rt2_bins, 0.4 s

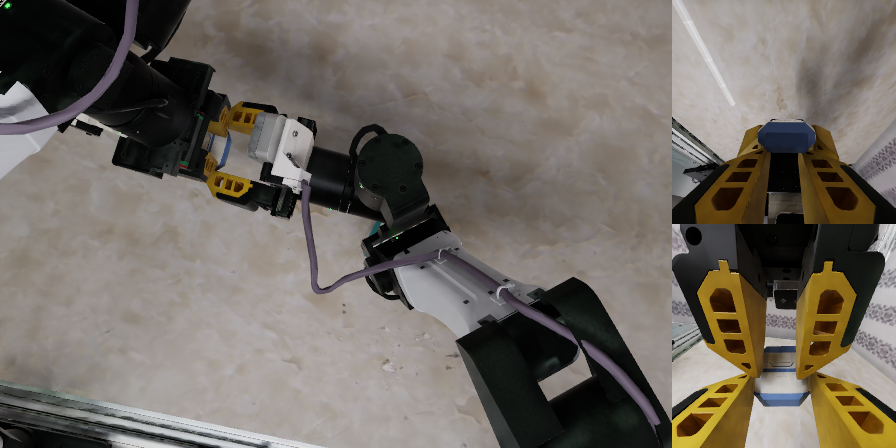R 348 132 161, 7 100 3, 98 -8 16, 44. L 342 133 185, 10 -29 -95, 99 -11 14, 21. Camera 154 -24 769, 23 4 -97, 19 -98 0

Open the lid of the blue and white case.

0 128 128 129 128 128 129 255 130 138 126 126 127 127 194
